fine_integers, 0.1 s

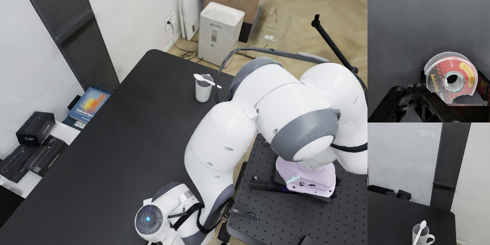R 389 419 8, 0 0 -100, 18 98 0, 66. Camera 281 455 944, 21 -47 -86, -91 -41 0
38913,41892,756,-2762,-31287,42,6554

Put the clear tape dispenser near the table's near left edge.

39050,41915,751,-2783,-31297,33,2559
